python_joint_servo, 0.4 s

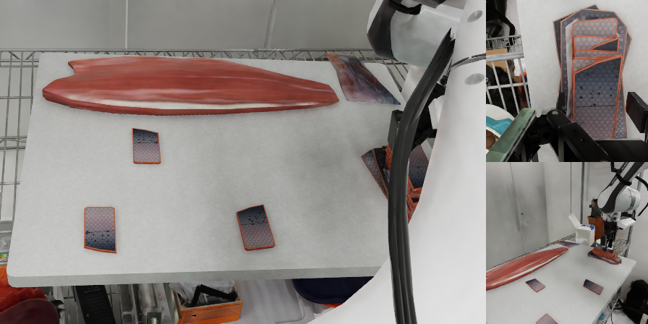R joints -17 46 -9 -93 10 140 -29, 624 -286 92, 0 0 -100, 3 100 0, 64. Camera -126 180 744, 74 -18 -64, -13 -98 13
arm.servo_j([-0.292, 0.808, -0.159, -1.630, 0.170, 2.436, -0.513])
arm.gripper.move(0.064)

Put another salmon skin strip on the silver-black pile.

arm.servo_j([-0.230, 0.685, -0.164, -1.777, 0.158, 2.455, -0.471])
arm.gripper.move(0.063)
